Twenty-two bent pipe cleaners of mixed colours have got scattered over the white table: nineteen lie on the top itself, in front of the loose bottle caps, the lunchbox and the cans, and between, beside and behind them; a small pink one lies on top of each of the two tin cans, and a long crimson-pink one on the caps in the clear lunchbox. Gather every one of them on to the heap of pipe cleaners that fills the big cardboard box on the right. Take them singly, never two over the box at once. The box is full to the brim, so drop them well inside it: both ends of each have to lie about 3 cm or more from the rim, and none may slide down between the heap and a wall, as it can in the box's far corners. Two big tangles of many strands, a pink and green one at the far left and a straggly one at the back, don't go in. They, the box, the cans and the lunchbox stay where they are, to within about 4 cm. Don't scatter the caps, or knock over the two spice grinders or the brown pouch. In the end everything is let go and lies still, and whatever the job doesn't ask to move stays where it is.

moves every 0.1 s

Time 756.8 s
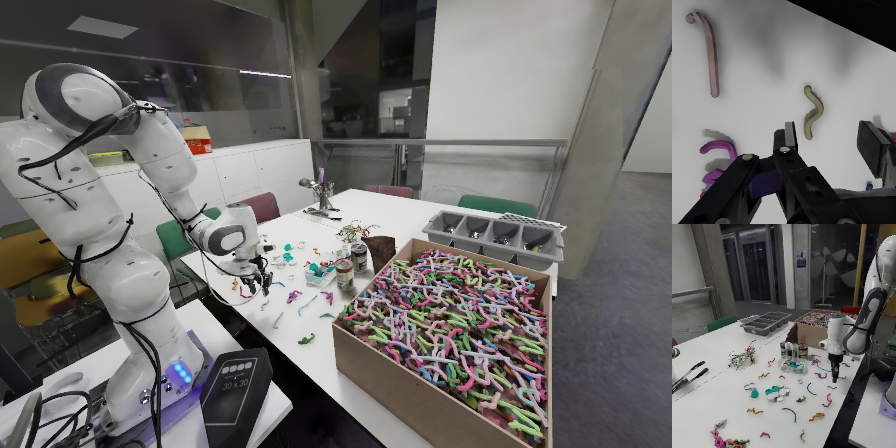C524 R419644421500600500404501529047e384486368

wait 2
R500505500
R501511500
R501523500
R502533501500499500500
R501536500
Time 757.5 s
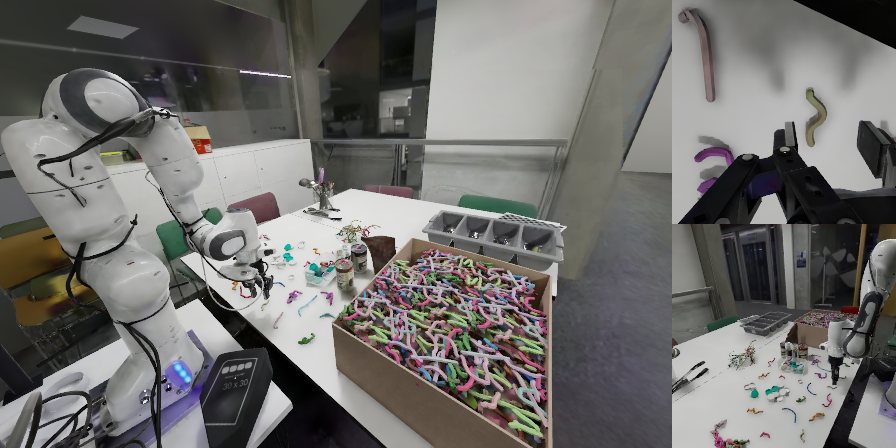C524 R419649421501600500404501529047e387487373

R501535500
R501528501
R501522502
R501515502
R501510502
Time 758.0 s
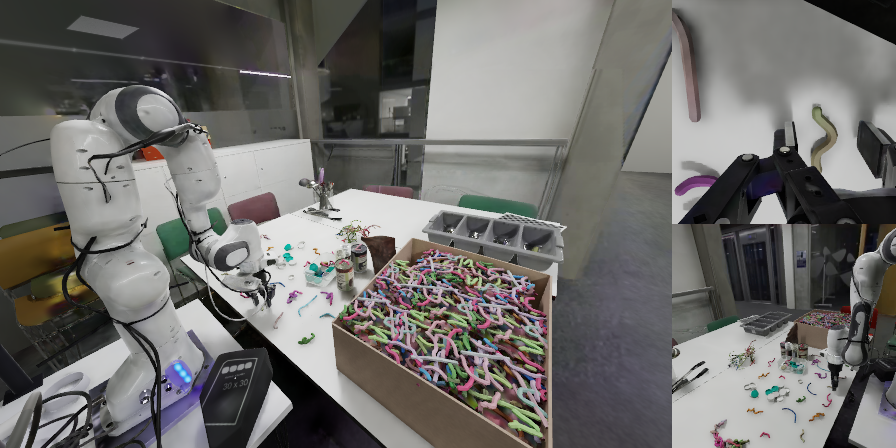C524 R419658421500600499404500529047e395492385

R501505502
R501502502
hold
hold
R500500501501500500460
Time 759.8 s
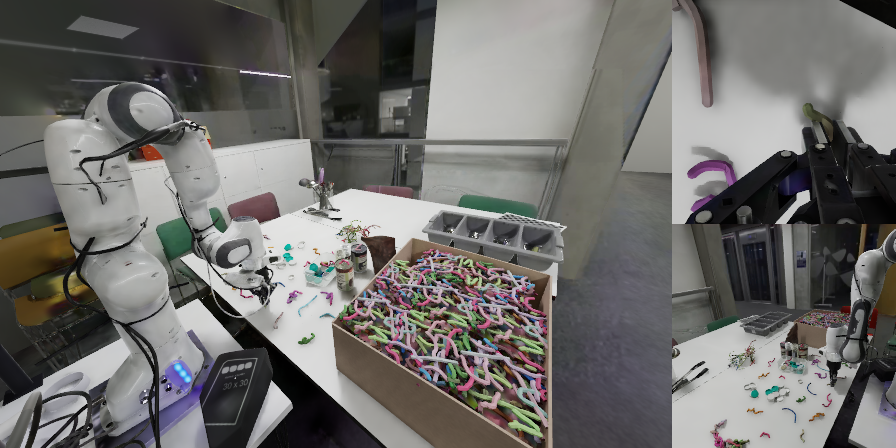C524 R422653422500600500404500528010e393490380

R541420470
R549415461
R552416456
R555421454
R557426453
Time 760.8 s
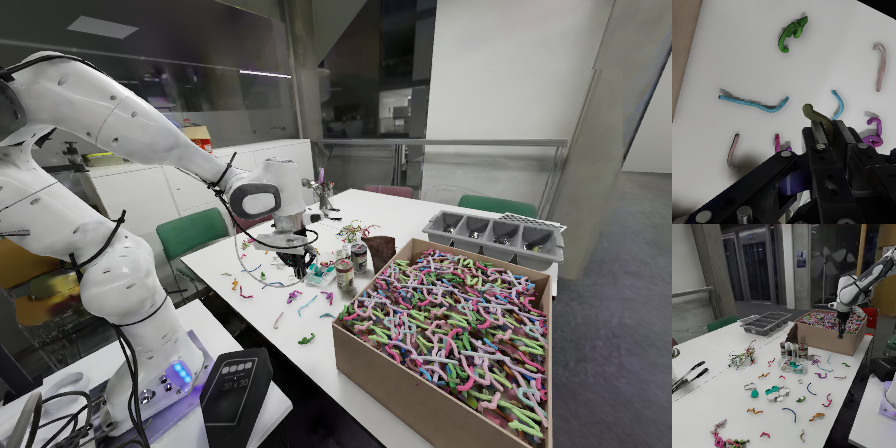C524 R468605394502600503404501529010e372486346

R571456450496498502490
R575465448496498502490
R578472448495499503490
R580486448496499503490
R580497451496499504490
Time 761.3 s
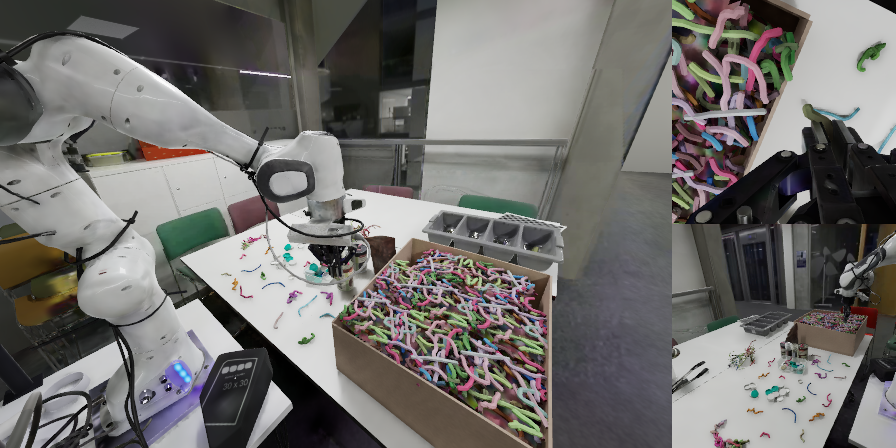C524 R496593374504600502404503528010e384486351

R571517458497499504490
R563532465497499505490
R547543477498499504490
R537547486498500503490
R525539493
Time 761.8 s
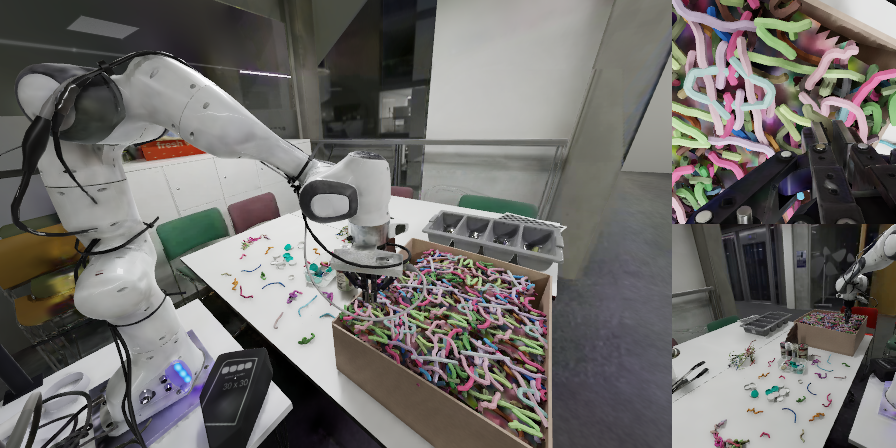C524 R514606362500600500404500528010e404490362

R517529498
R511514501
R508503502
R506497503502500499518
R504495503502500499518
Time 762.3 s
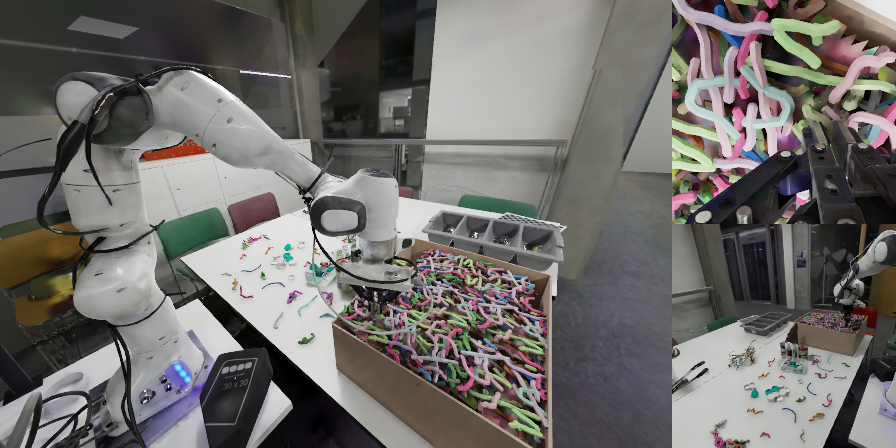C524 R517612361500600498404500528015e411492365

R503495503502500499517
R503496503502500499508
R502496503
R501497503
R500498502
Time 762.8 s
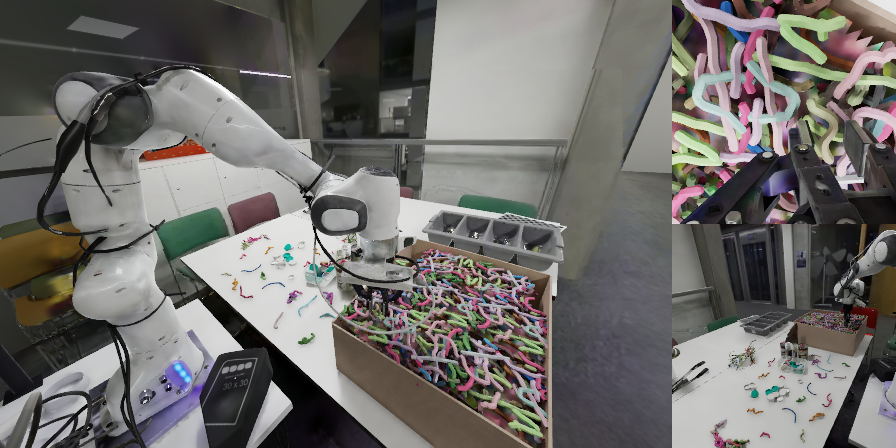C524 R518611362500600500404501528028e411492365

R499499502
R498499501
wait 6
R498500500
R498501500
R498501500
R498501500
hold
hold
hold
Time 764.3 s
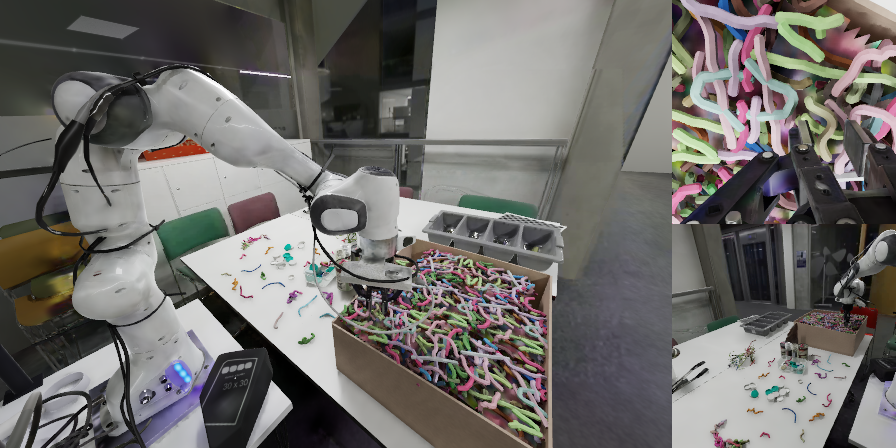C524 R517611362501600500404500528028e410492364

hold
R499492501
R497485501
R487470504499503501506
R476457507499506501506
R454455515499513501509
R435458522499518501505
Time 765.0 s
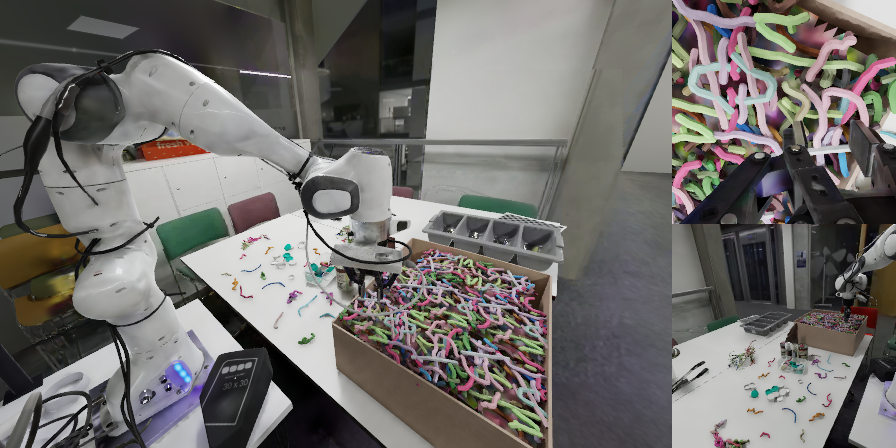C524 R512600365501600501406500534037e401489360

R417479529499526501508
R407497531499531501505
R406524530499536501507
R411542527499538500500
R426562522498539498500
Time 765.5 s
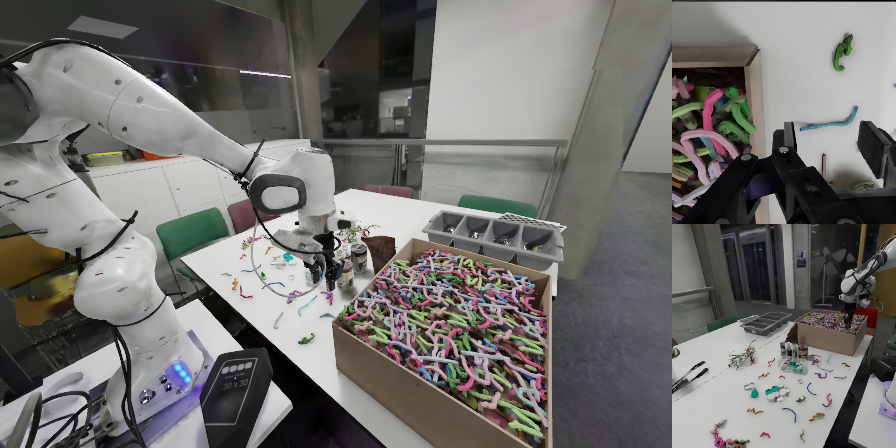C524 R481603377498600501427498568048e380485350

R438574517498538498500
R455580509498533498500
R469582505498529499500
R484574501498521500500
R494568499498516501500
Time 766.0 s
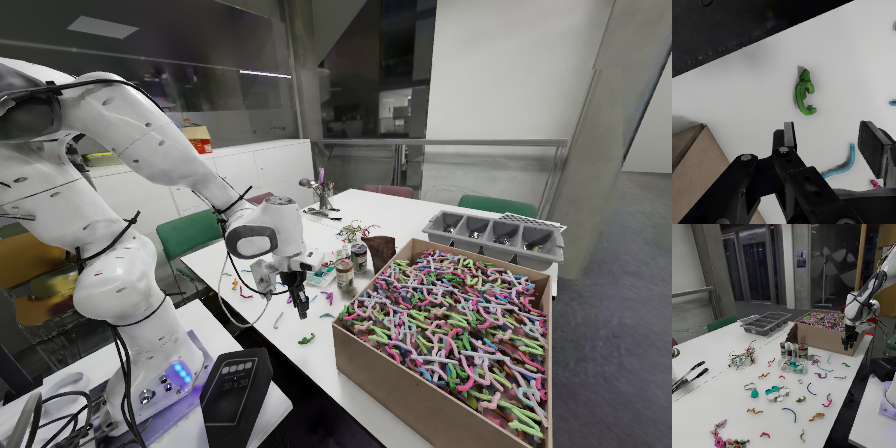C524 R464630381501600502455499589048e383485353

R502553499498510501500
R505541500498507501500
R507526502498504500500
R507515503
R508508503
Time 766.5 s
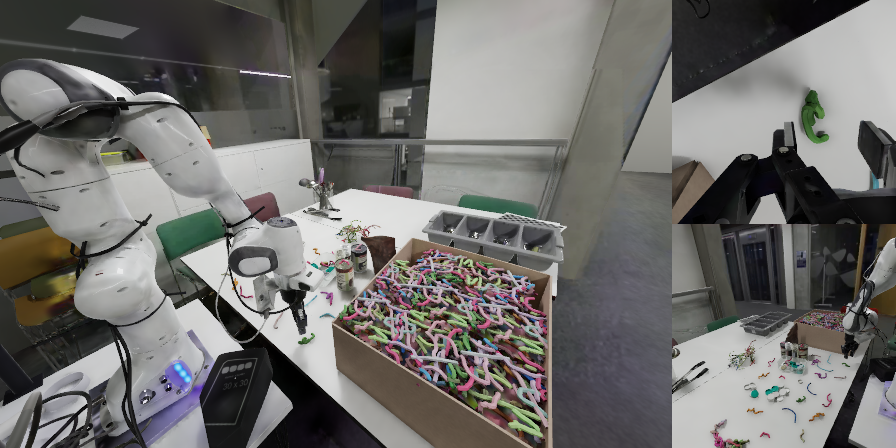C524 R462642380500600500460500592048e395487361

R509504504
R508503504
R508503504
R507504503
R505504501
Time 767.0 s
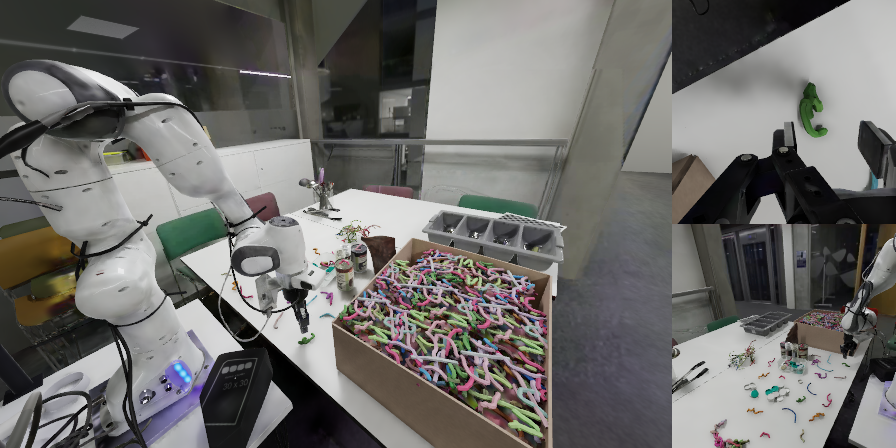C524 R464642381501600500461500592048e396487362

R503504499
R501502498
hold
hold
hold
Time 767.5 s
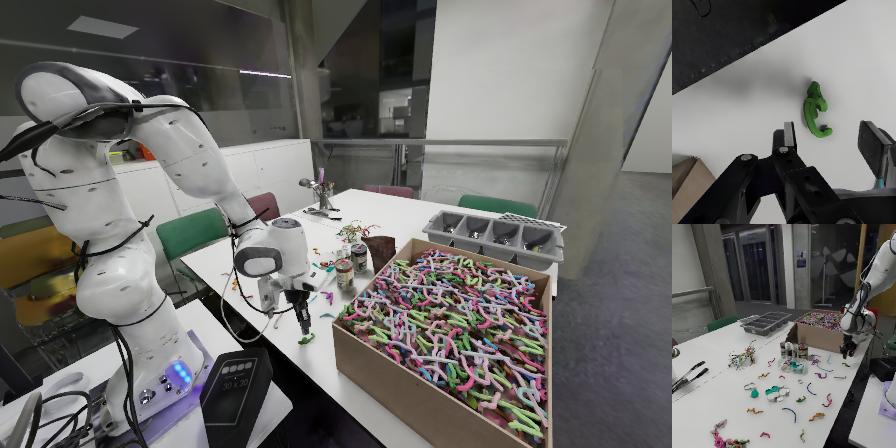C524 R465643381500600499462501592048e398488364

R499498501
R499498501
R499498501
R499498500
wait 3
R499504500
R499511500
R499524500
R499537500
R498542499
R499543497498497502500
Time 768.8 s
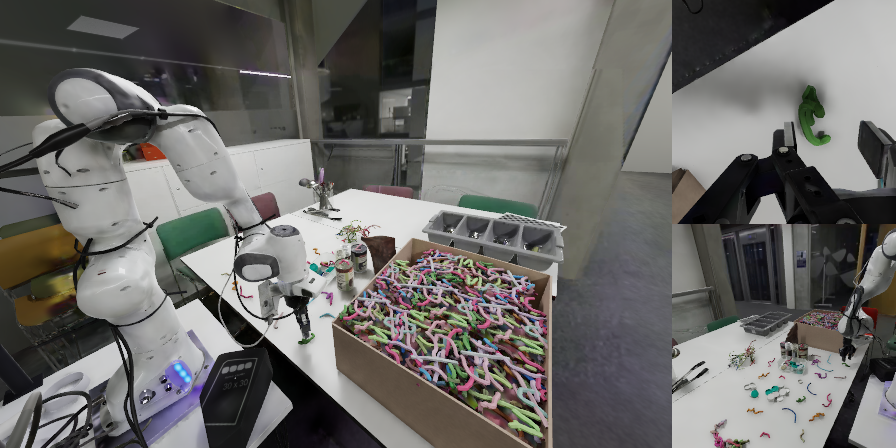C524 R464649382501600501463500593048e403490368

R502536496498498502500
R505528495
R505521495
R505517496
R503513497
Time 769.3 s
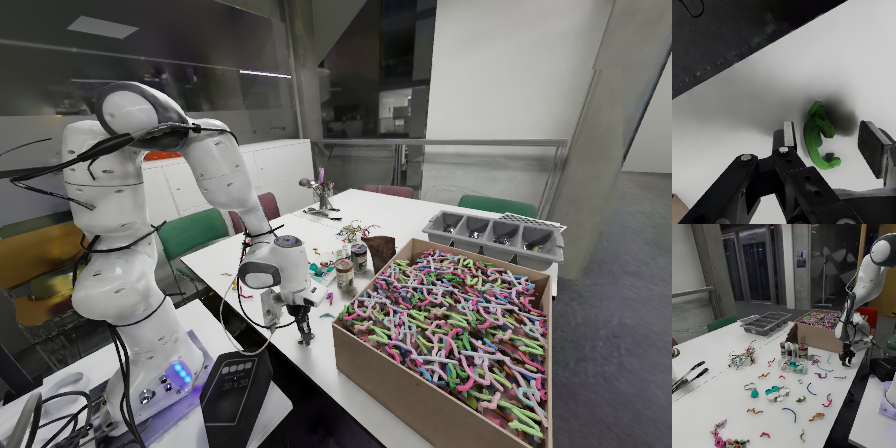C524 R464656382501600500463501593048e411494373

R503510497
R502508497
R502507497
R502507498500498501460
R502507498500498501460
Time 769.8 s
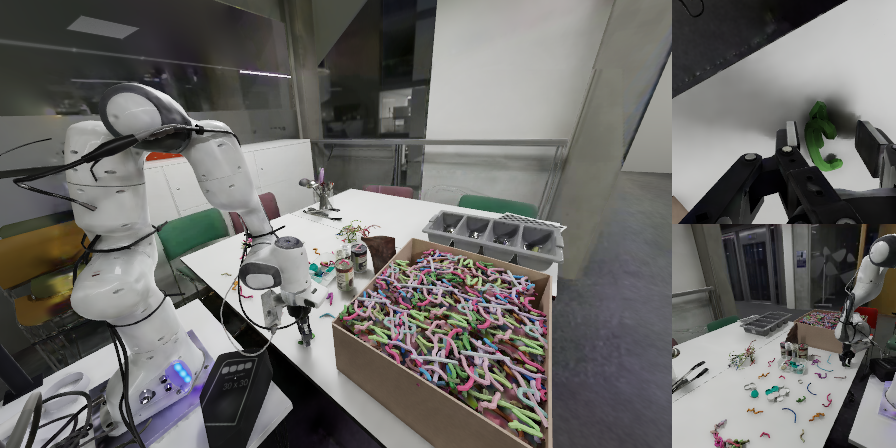C524 R464657381500600500463500593039e412495373

R502507498500498501460
R502506498500499500466
R501504499500499500476
R500502499500500500481
R499502499500500500481
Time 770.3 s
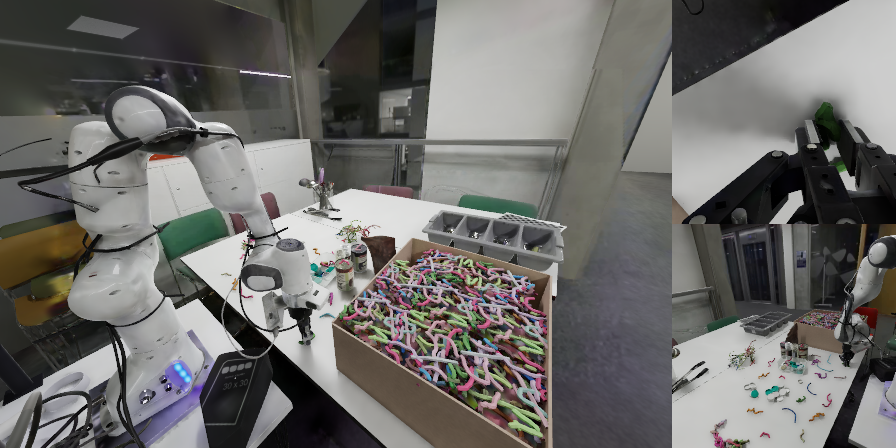C524 R465658381500600500461500592019e414495373

R499502499500500500481
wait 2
R499501499
R499502499
R499502499
R499501499
R499501499
R499501499
R499501499
R499501499
R499501499
R499501499
R499501499
R499501499
R499501499
R499501499
R499501499
R499494500
R499486500
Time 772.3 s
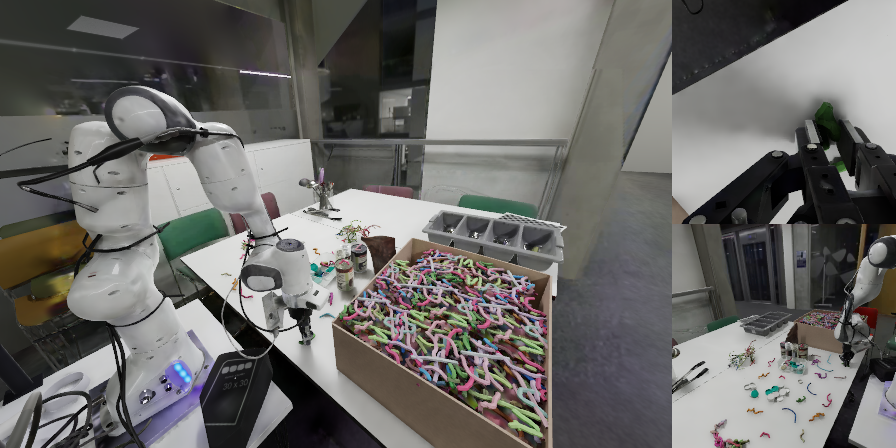C524 R465658381500600500461500592019e413495372

R502466500
R503446501
R510421506501499501490
R514402510502498501490
R523394511502497501490
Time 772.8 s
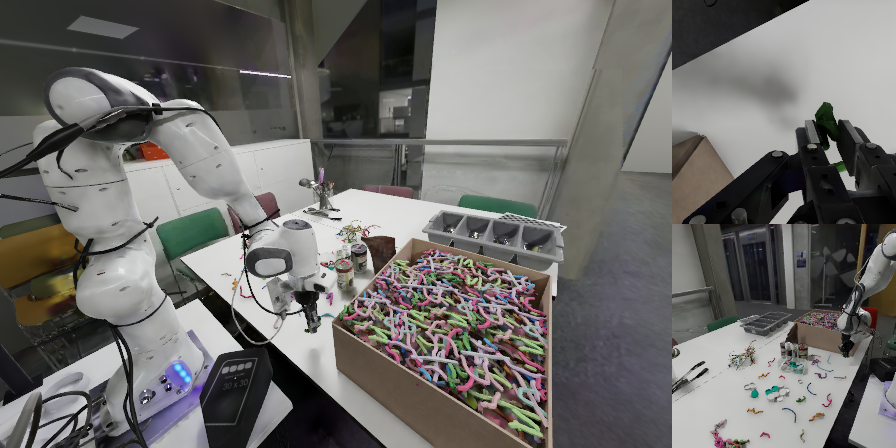C524 R473641381500600498458502591019e401489365

R530393510502496501490
R539401509501495501490
R547410507500493501490
R558423506499492501490
R566433505498491502490
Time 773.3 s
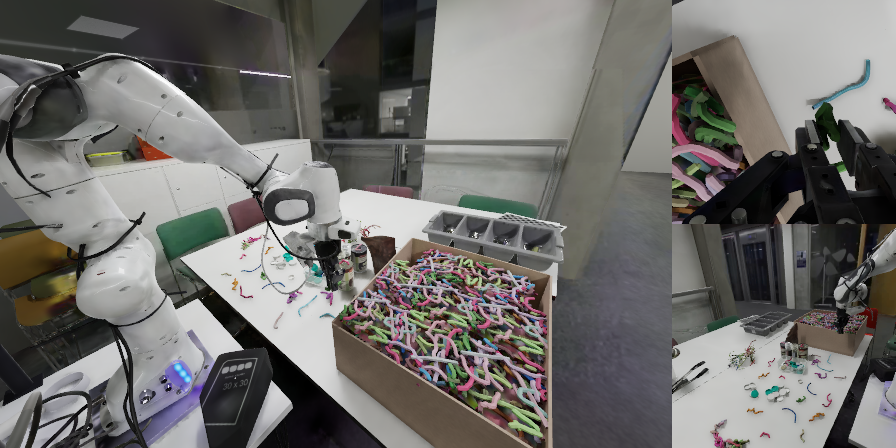C524 R492607385503600502451500587019e390486357

R575447508498491503490
R583458511498491504490
R589477513497492504490
R594492513497493504490
R587514512497494504490
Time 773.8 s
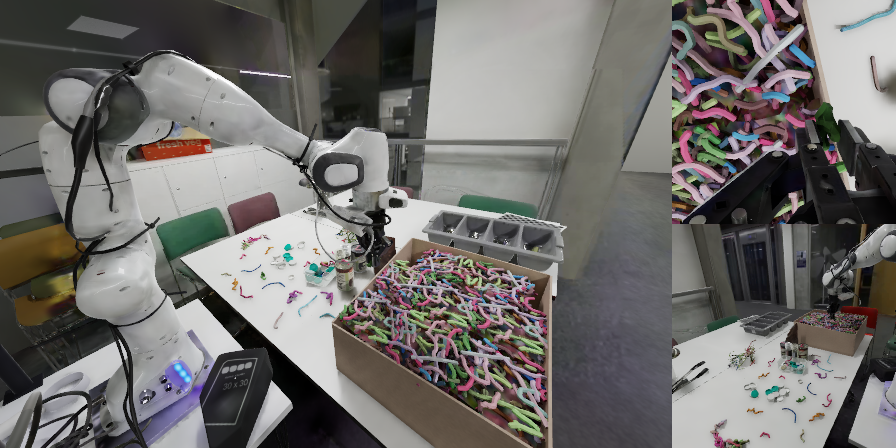C524 R522595389503600503442500581019e407492367

R580529509497495504490
R561539505497497503490
R545541504497498503490
R528531504498499503490
R518519505
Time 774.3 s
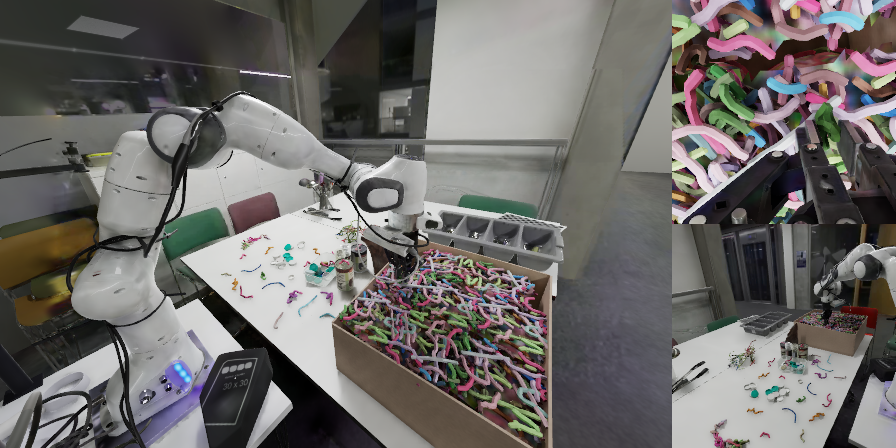C524 R541612390500600500439500579019e428506377

R511503504
R506494504
R503495503500501500518
R502496503500501500518
R501496502500501500518
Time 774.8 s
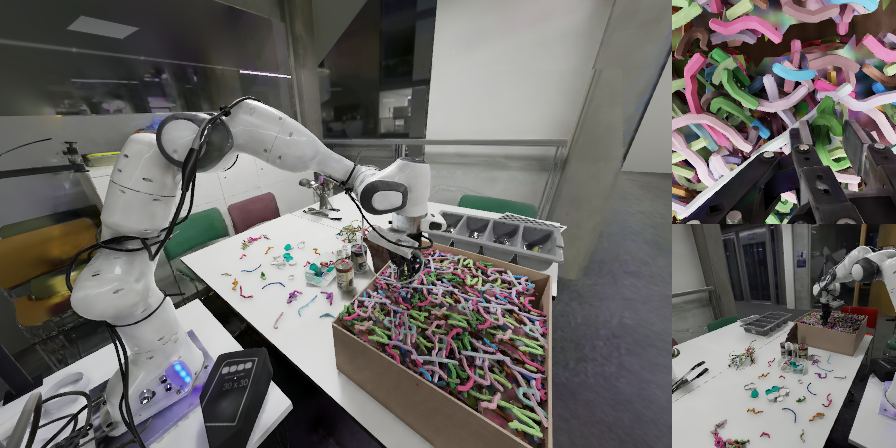C524 R543613391500600500438500579032e430508378

R500496501500501500509
R498495500
R498495500
R497495499
R497496499
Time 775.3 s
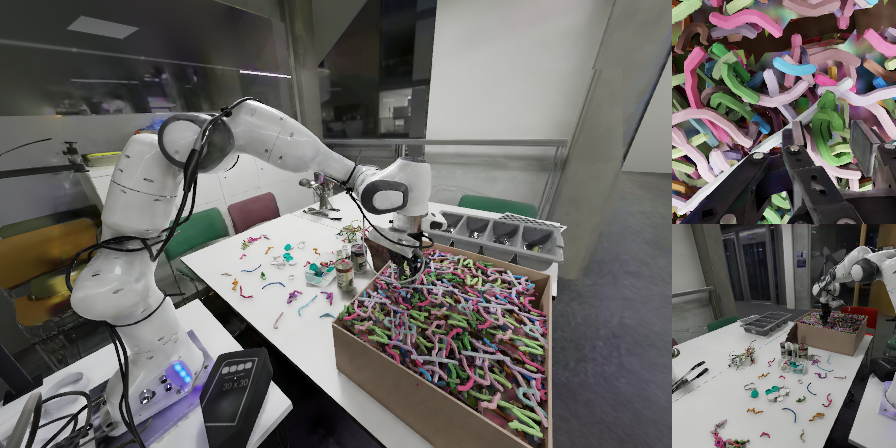C524 R544613392500600500439500579037e431508378

R496496499
R496497499
R497497500
R497497500
R497498499
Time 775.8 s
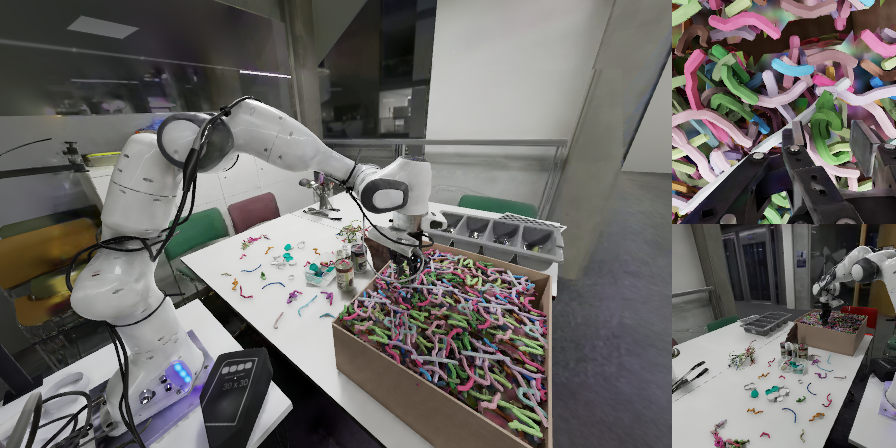C524 R544612392500600500439500579037e430508378

R497499499
R498500499
R498501499
R498502499
R498501499
hold
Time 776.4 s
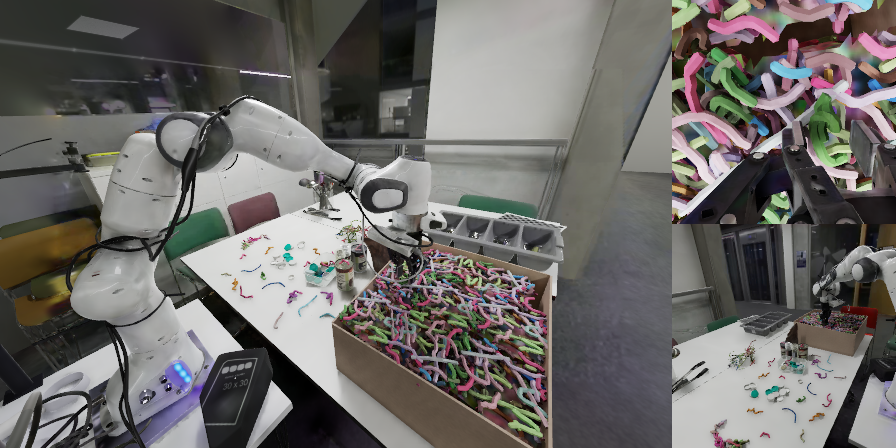C524 R543612392500600500439500580037e430508378

hold
hold
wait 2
R499493501
R498486502
R485472509500496500505
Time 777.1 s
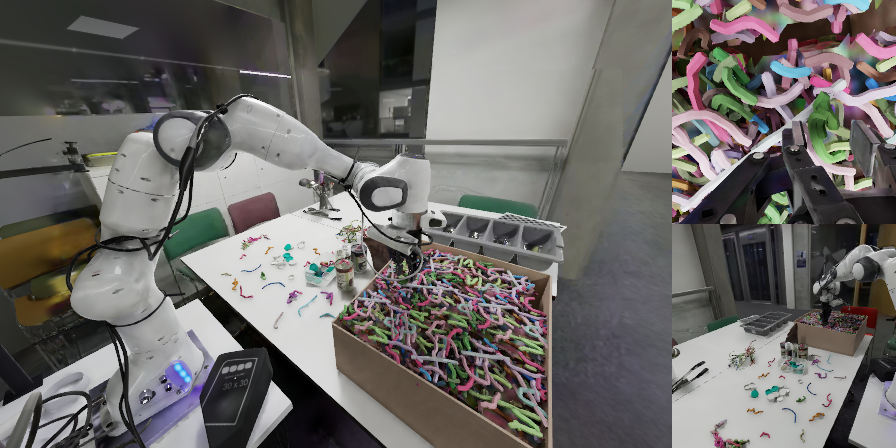C524 R543610392500600500439500579037e428506377

R472461515500494500505
R448464528500486500509
R429471537501480499505
R414490543502472499508
R408506544503467498500
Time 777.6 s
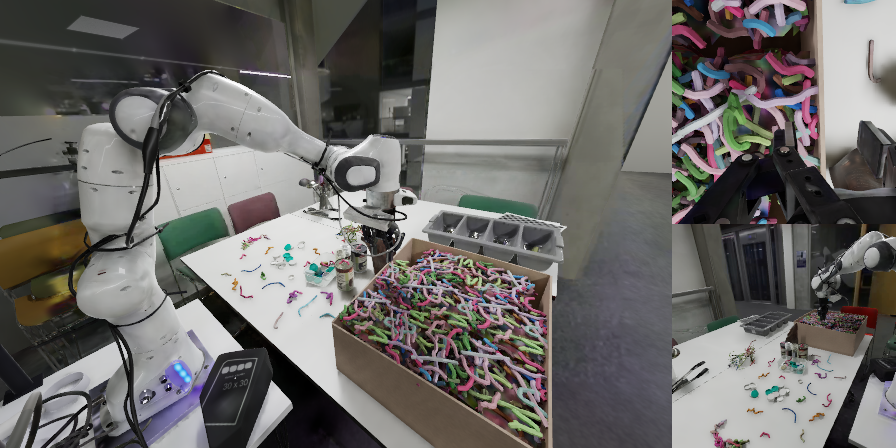C524 R524600404500600501424500565049e415496374

R410525542504462497508
R413537539504460497500
R421550535504460497500
R429558532504461497500
R443566527505466497500
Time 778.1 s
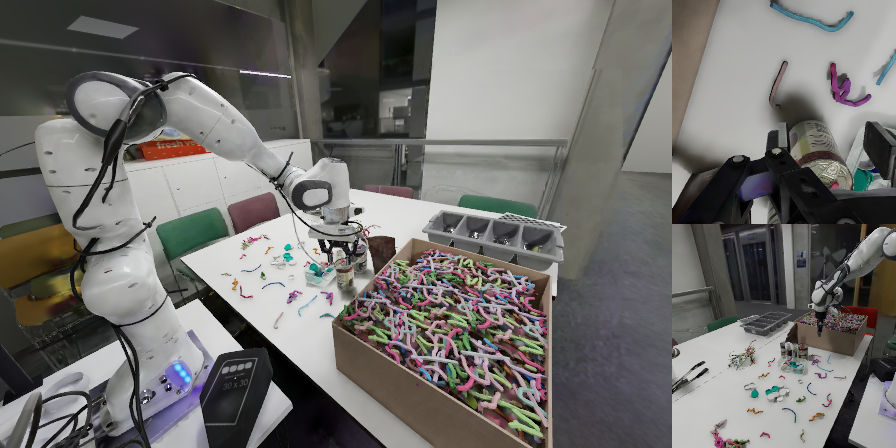C524 R492616420500600504402499522055e402490371

R454570524505472498500
R472566517504480498500
R487562513503487498500
R500549509503492499500
R507538507502496499500
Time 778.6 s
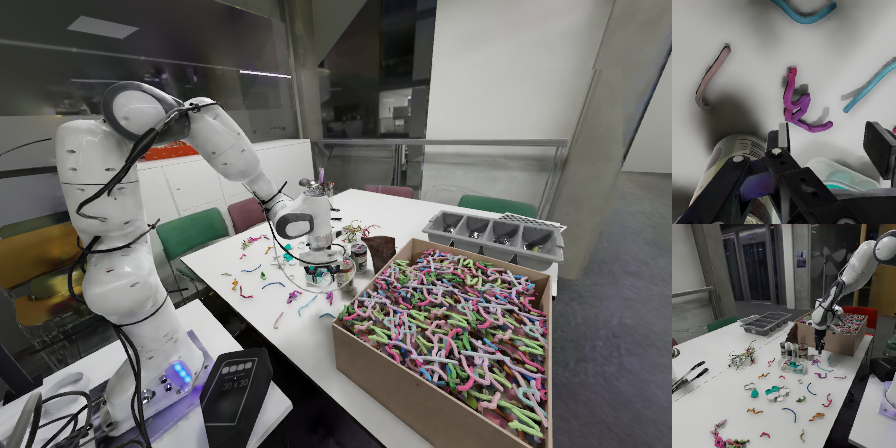C524 R478638425499600507400499499055e405493377

R511524505
R512513504
R513506505
R513503505
R513502505
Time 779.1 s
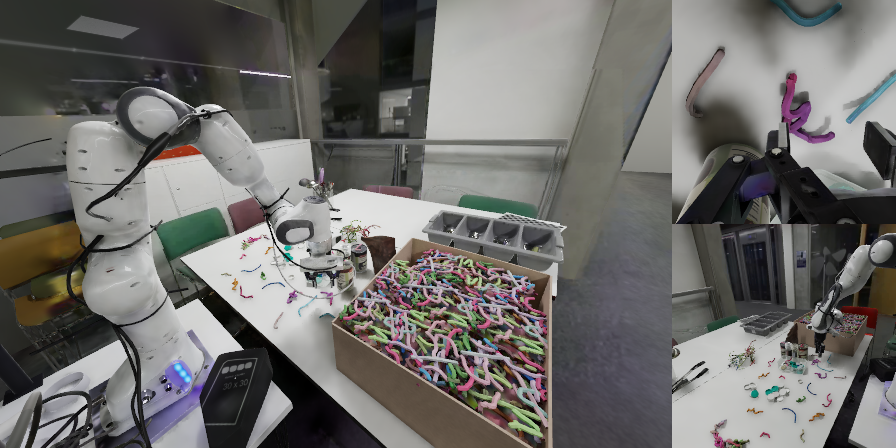C524 R478641425499600507400499498055e408495380

R513502505
R511503504
R509504502
R506504500
R503503500
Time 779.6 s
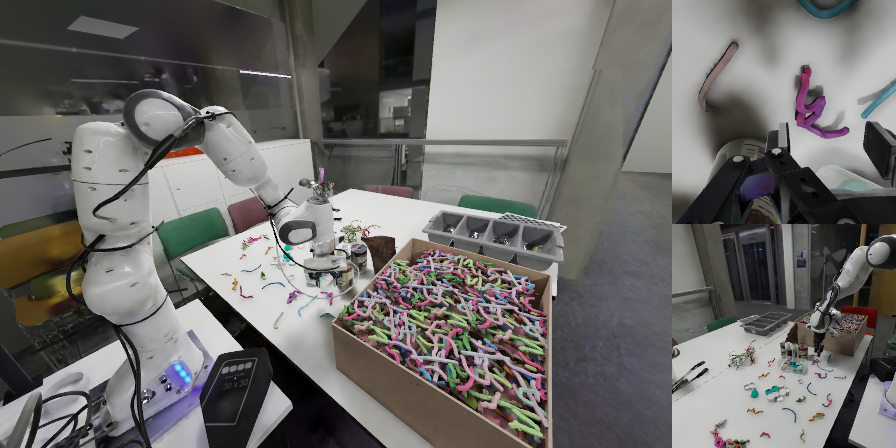C524 R481642426500600509400500498055e410496381

hold
hold
R498498501
R498498500
R499498499
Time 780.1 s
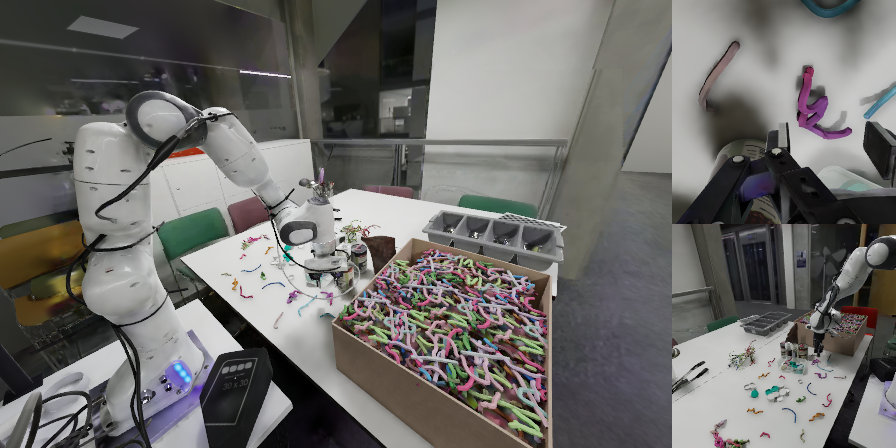C524 R482643426500600509400500498055e411496382

R499498499
R499498499
R499498499
R498498500
R498498500
R499504500
R500510499500501500500
R501522499500503500500
R502535498500505500500
R502540498500504500500
R501540499
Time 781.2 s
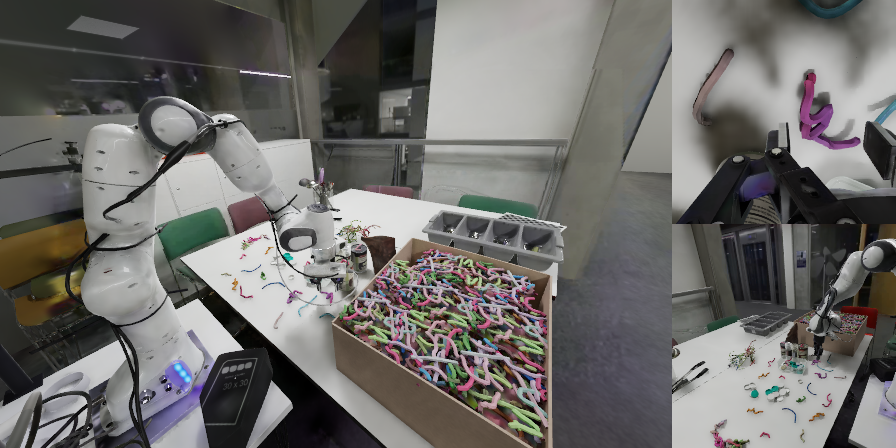C524 R482649426501600510400500503055e414499384

R502532500
R504524502
R505517503
R505514503
R505511502
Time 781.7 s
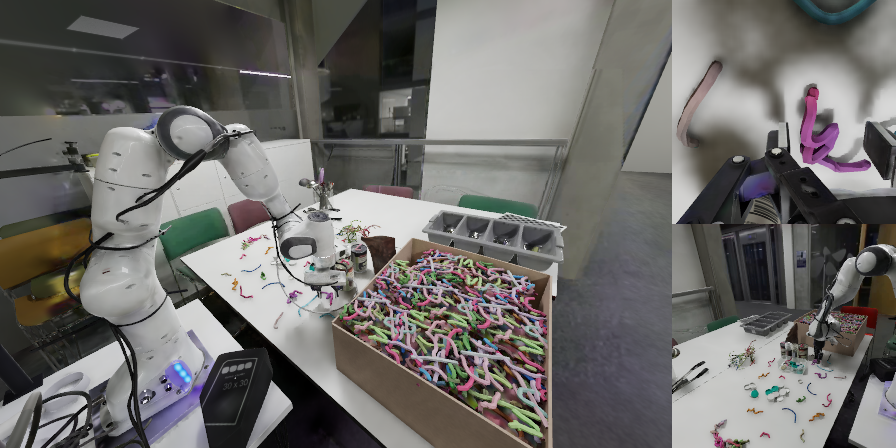C524 R481655426501600510400500503055e418502386

R504509502
R504507502
R503507502
R503506501499500500460
R503507501499500500460
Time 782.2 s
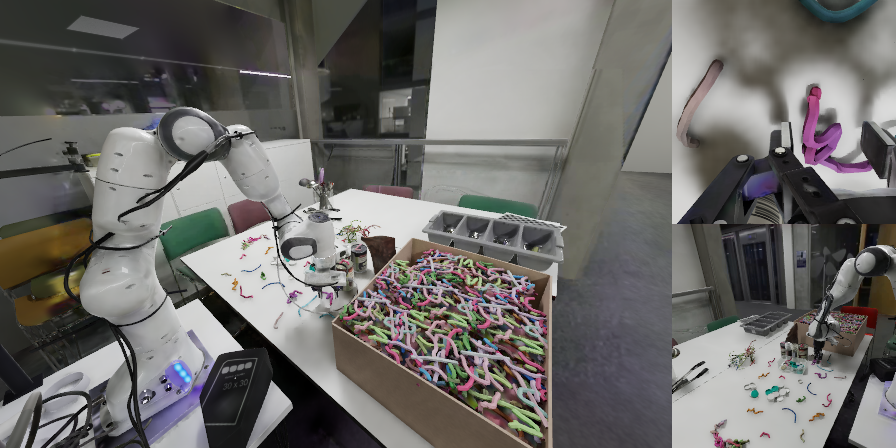C524 R482656426501600510400500503047e419503387

R503506501499500500460
R502505500499500500460
R501503500499500500469
R501501500500500500474
R500501499500500500475
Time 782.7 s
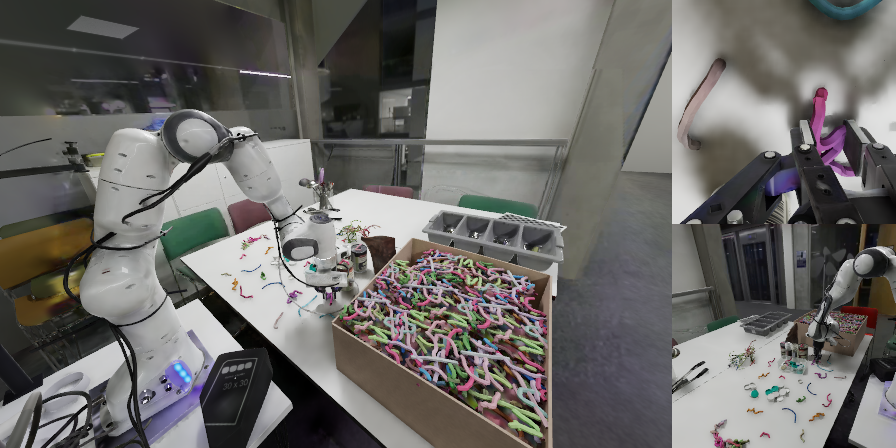C524 R482657427501600509400500503026e420504387

R499501499499500500475
hold
hold
hold
hold
hold
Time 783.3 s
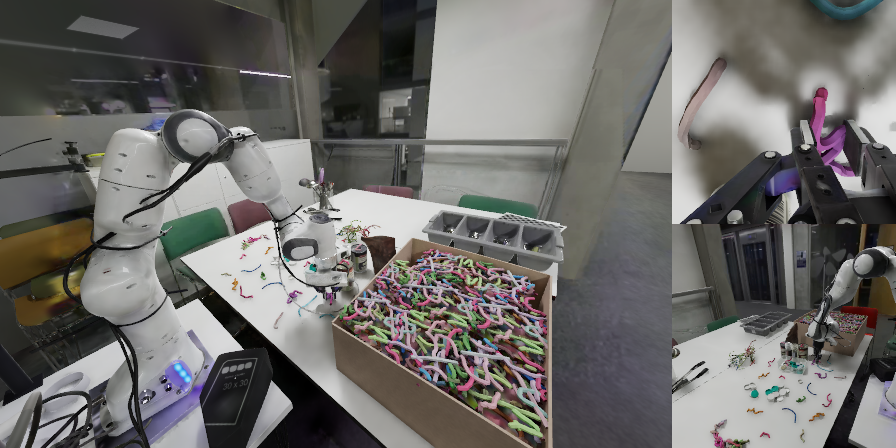C524 R482657427501600509400501503026e419504388

hold
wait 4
R499493498
R500485498
R502465496500501501490
R505445493
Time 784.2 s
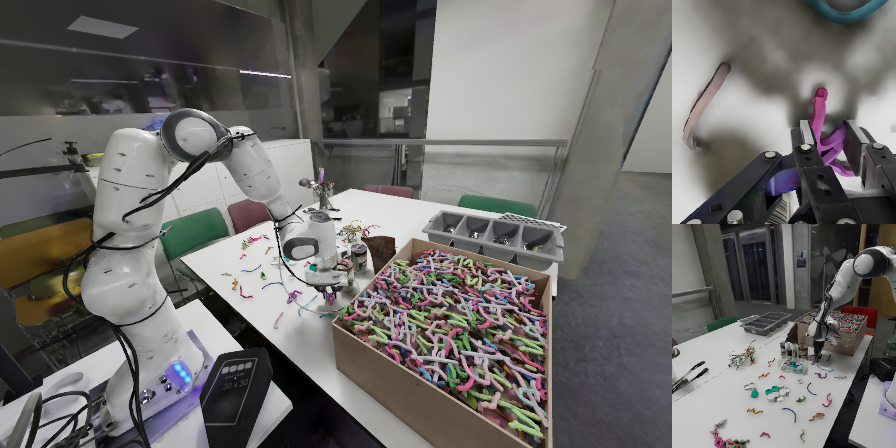C524 R483656425501600508400501504025e418503387

R513419489500504501490
R519400485500507501490
R528394479500510501490
R533395474500512501490
R542405469499514501490
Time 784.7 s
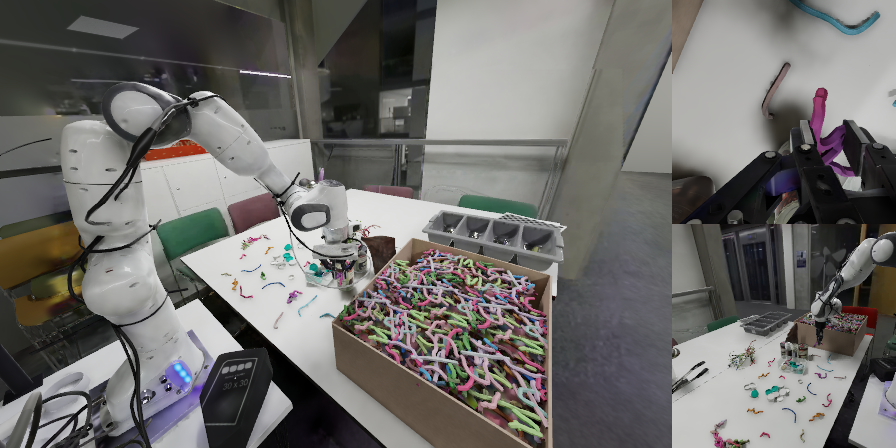C524 R495626419502600506401501515025e408493376

R548414466499515501490
R557426462498516501490
R564434459498516502490
R571445457497516502490
R578454457497516502490
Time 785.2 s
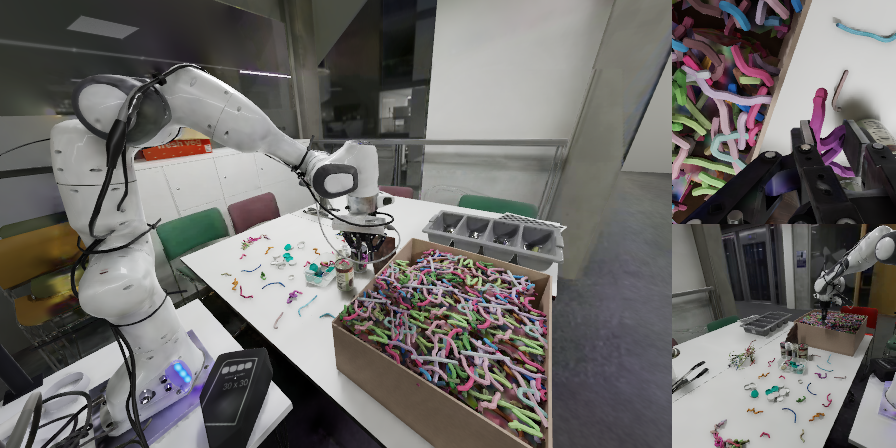C524 R518600403503600503407501536025e409493371

R584470457497515503490
R588483458497513503490
R583503464499510503490
R577518470500508503490
R559532482502505503490
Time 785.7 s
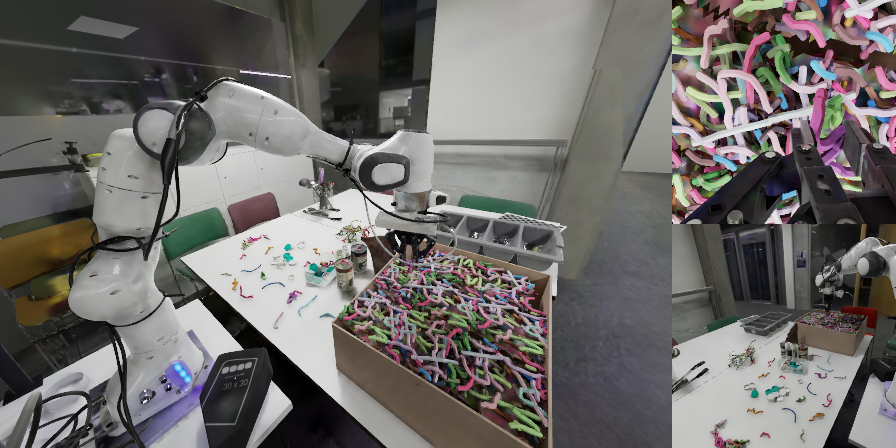C524 R546598385502600497414503551025e427504374

R545538490502503502490
R528531500503500502490
R518521505504499501490
R512506508505498500490
R509495508506498499490
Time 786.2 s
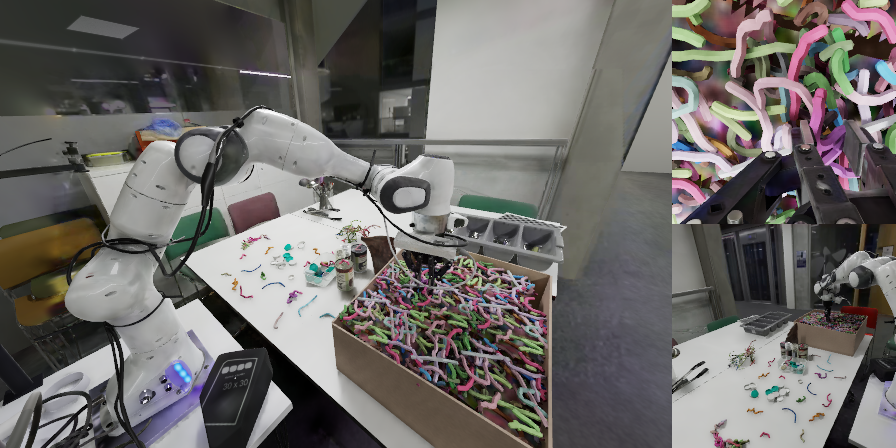C524 R554611382500600495416503554026e438515376

R505495508506498500518
R504495508506498500518
R504495507506498500518
R504494507506498500510
R504493505505498500500
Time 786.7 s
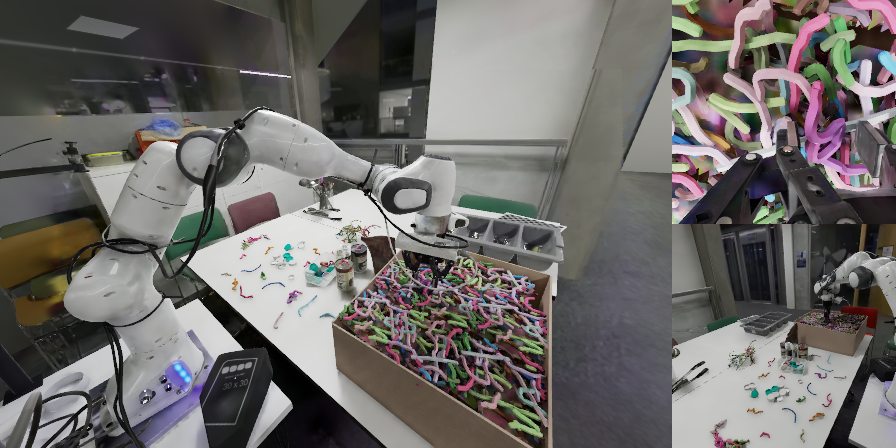C524 R555611383500600498415501553044e438516375

R502494503503499500500
R500496502
R497498502
R497499502
R497500501
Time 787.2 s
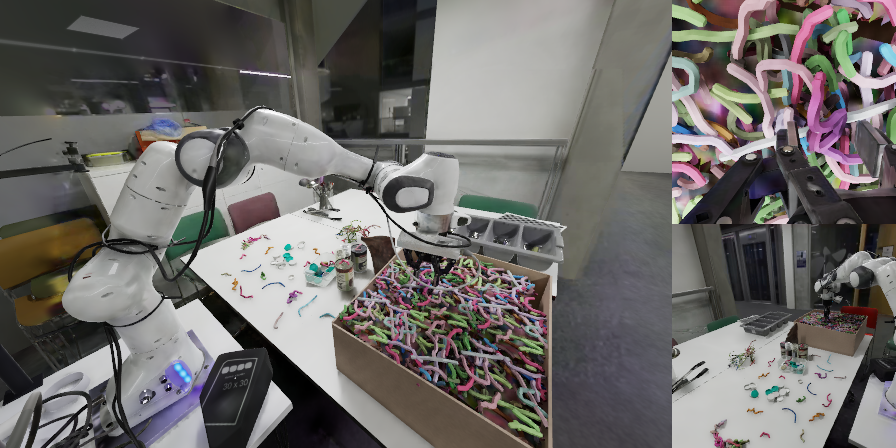C524 R555610384500600500415500552044e439516374

hold
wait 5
R498492500
R497485501
R487470508
R477457515
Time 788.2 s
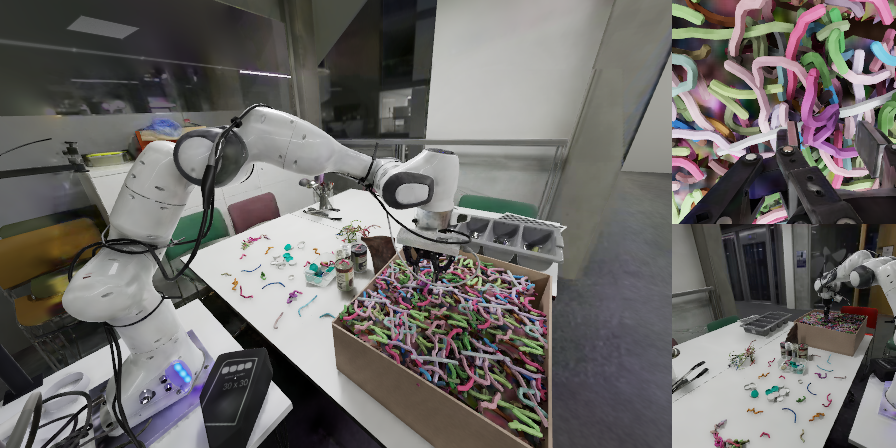C524 R554606385499600501415499552044e437514375

R456456529
R438461539
R421479547498502500500
R411494550497503500500
R409513549498503499495
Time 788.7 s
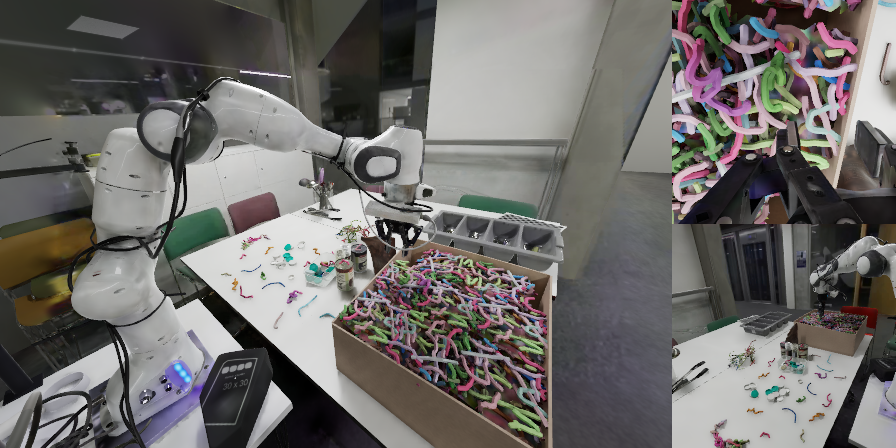C524 R535595403498600501415497552043e423502376

R411525547498503498495
R418539541499502497500
R425548536499502496500
R444556523499502496500
R461560512499501496500
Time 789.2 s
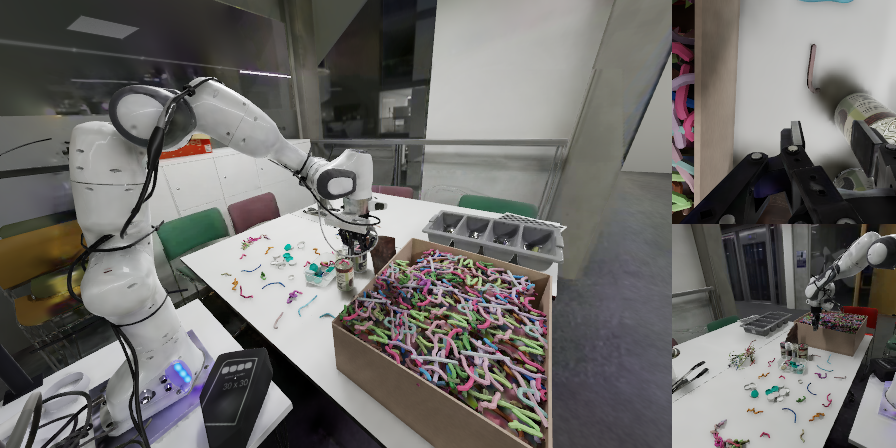C524 R508611420497600501416497554038e411495377

R479567502499501496500
R491573497499501497500
R498571497499502497500
R501567499
R503551501
